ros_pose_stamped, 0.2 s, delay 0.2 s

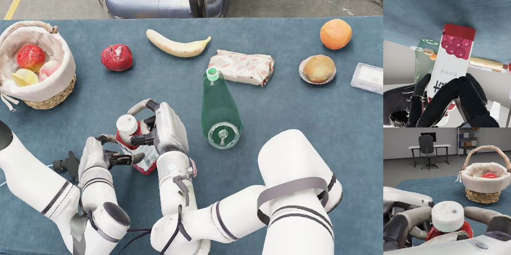R 412 72 178, 18 98 -11, 98 -19 -4, 39, tips -7 96 120, -21 126 147, -25 71 85, -41 83 72, -57 78 64. L 398 84 97, 71 -64 -29, 60 76 -22, 61, tips 32 86 124, 55 138 140, 39 76 68, 54 84 58, 67 81 46. Camera -5 -202 885, 50 17 -85, 9 -99 -14
right_pose: {position: {x: 0.4122, y: 0.0723, z: 0.1784}, orientation: {x: -0.581, y: -0.465, z: -0.505, w: 0.437}}
right_gripper: {position: 0.0386}
right_thumb: {thumb_x: -0.0070, thumb_y: 0.0961, thumb_z: 0.1196}
right_index: {index_x: -0.0208, index_y: 0.1259, index_z: 0.1466}
right_middle: {middle_x: -0.0249, middle_y: 0.0711, middle_z: 0.0850}
right_ring: {ring_x: -0.0405, ring_y: 0.0831, ring_z: 0.0721}
right_little: {little_x: -0.0573, little_y: 0.0784, little_z: 0.0644}
left_pose: {position: {x: 0.3982, y: 0.0843, z: 0.0966}, orientation: {x: 0.200, y: 0.779, z: -0.279, w: 0.525}}
left_gripper: {position: 0.0608}
left_thumb: {thumb_x: 0.0322, thumb_y: 0.0861, thumb_z: 0.1236}
left_index: {index_x: 0.0553, index_y: 0.1377, index_z: 0.1396}
left_middle: {middle_x: 0.0387, middle_y: 0.0763, middle_z: 0.0675}
left_ring: {ring_x: 0.0541, ring_y: 0.0840, ring_z: 0.0584}
left_little: {little_x: 0.0668, little_y: 0.0814, little_z: 0.0459}

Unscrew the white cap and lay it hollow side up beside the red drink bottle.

right_pose: {position: {x: 0.4122, y: 0.0723, z: 0.1784}, orientation: {x: -0.568, y: -0.481, z: -0.493, w: 0.450}}
right_gripper: {position: 0.0000}
left_pose: {position: {x: 0.3991, y: 0.0855, z: 0.0966}, orientation: {x: 0.231, y: 0.770, z: -0.299, w: 0.514}}
left_gripper: {position: 0.0165}
left_thumb: {thumb_x: 0.0324, thumb_y: 0.0857, thumb_z: 0.1239}
